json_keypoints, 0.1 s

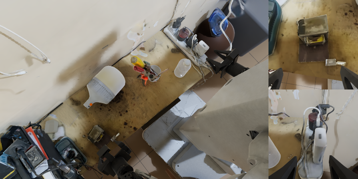R 227 -219 106, 94 0 -35, 0 -100 0, 49. L 258 390 76, 67 4 -74, 3 -100 -3, 89. Camera 241 255 970, 14 -14 -98, -70 -71 0
{"right": {"points": [114.5, -219.3, 148.2, 226.8, -184.5, 106.2, 227.0, -253.5, 106.2]}, "left": {"points": [177.6, 385.1, 164.7, 259.8, 336.2, 74.2, 256.4, 444.6, 77.5]}}

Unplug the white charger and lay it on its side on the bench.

{"right": {"points": [115.5, -221.1, 140.3, 228.9, -188.4, 99.1, 227.1, -259.0, 98.5]}, "left": {"points": [177.6, 385.2, 164.7, 259.9, 335.6, 74.2, 256.3, 445.5, 77.6]}}
